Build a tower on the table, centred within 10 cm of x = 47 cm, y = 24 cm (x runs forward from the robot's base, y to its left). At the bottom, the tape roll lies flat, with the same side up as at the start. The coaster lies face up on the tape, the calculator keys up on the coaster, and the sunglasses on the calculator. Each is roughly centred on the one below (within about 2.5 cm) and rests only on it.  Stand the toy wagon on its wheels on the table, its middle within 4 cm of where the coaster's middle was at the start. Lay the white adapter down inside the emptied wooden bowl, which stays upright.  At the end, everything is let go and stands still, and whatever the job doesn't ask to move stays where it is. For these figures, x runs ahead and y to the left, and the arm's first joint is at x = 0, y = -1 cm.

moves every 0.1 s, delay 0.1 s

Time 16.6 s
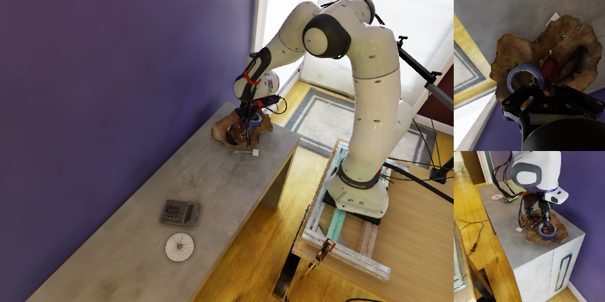C552 R520741491491600495416490447019e571590431

R500500500500500499485
R500500500500500499488
R500500500500500499488
R500500500500500499488
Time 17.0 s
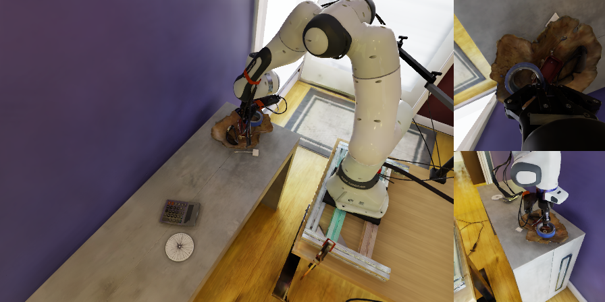C552 R520740491491600495416490447012e571590431

hold
hold
hold
hold
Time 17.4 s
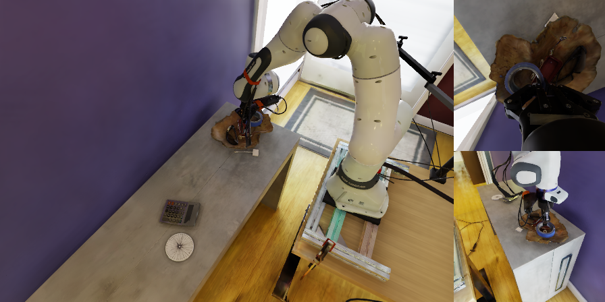C552 R520740491492600495416490447012e571590431

R501494502
R501488501
R500462500
R500438497
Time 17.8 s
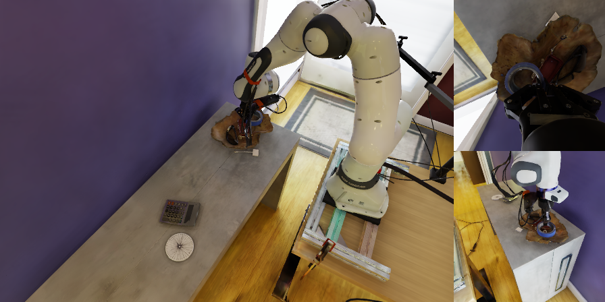C552 R520739492492600496416491447012e572588430

R493434481498499500490
R487439465499498500490
R479463440
R473485423500497498490
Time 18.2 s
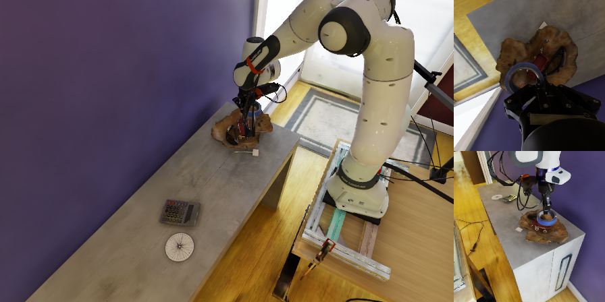C552 R516722488492600496416491446012e578581422

R469501413500496497490
R465508412501496497490
R463509415502497499490
R462508419502497499490
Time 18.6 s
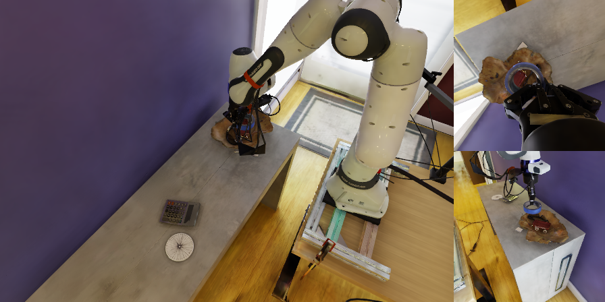C552 R506721462496600496418494443012e578577412

R462507421502497500490
R461506422503497500490
R460507423503497500490
R459509422502497500490
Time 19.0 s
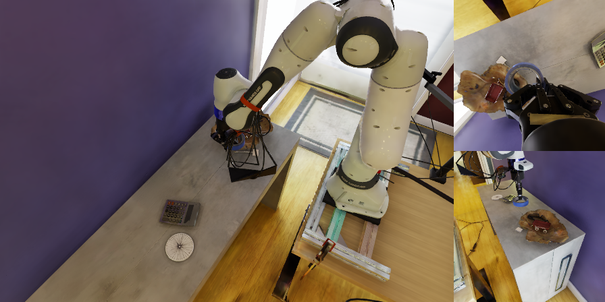C552 R495722436499600498420498440012e575577405

R459516427502497499490
R458523434501497499490
R459543443
R461561449
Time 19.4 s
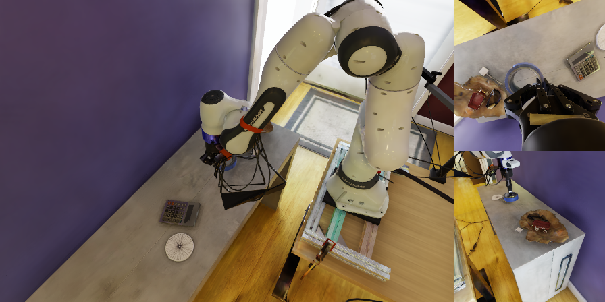C552 R486724412500600500423500437012e570579399

R465575461
R469583469
R475568482
R479551491
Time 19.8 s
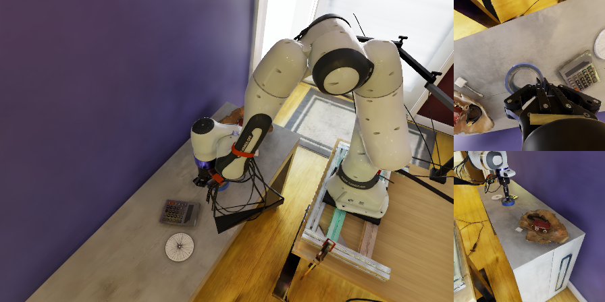C552 R480741399501600500423501436012e557589396

R483533498
R485522500
R487516501
R489514501
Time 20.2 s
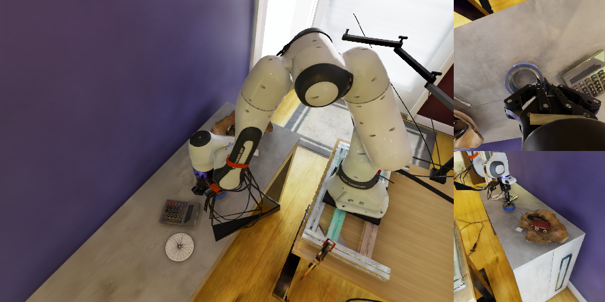C552 R478751398501600500423501436012e550596396

R490512500
R491511500
R491510500
R491509500
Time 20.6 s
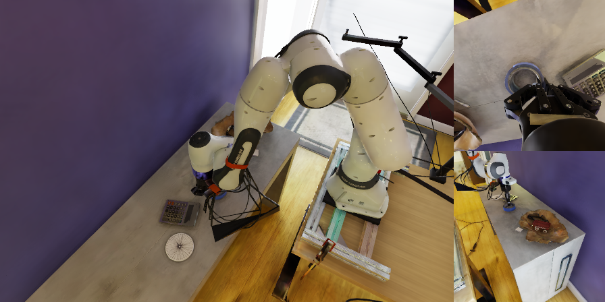C552 R478752398501600500423501436012e549597396

R491509500
R493508500
R495507500
R497504500
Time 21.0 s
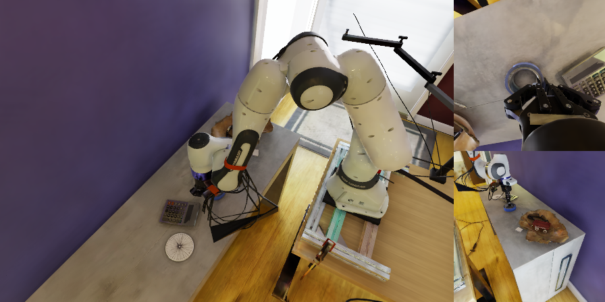C552 R476754398500600500423500436012e548598396

hold
hold
hold
hold
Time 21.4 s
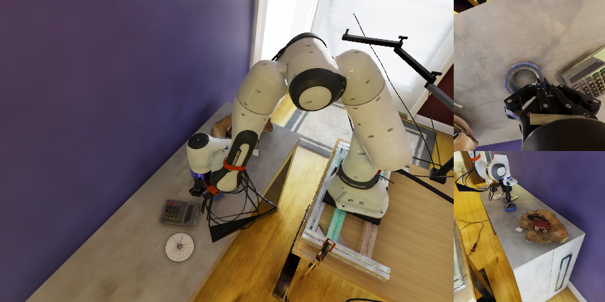C552 R475754398500600500423500437012e547599396

hold
hold
hold
R501502500
R501502500
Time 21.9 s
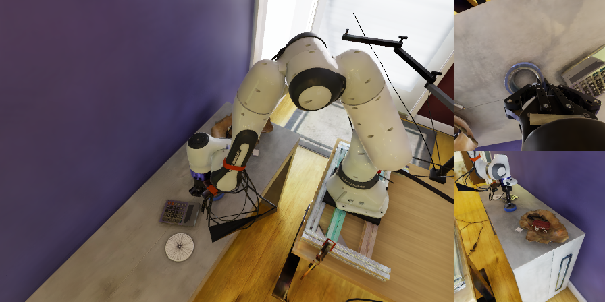C552 R475754398500600500423500437012e547599396

R501502500
R501502500500499500529
R501502500500499500529
R501501500500499500528
R500498500500499500519
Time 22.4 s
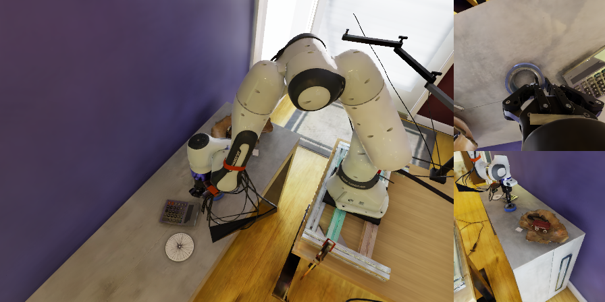C552 R476755398500600500423500437025e547599396

R500500500500500500511
R500500500
hold
hold
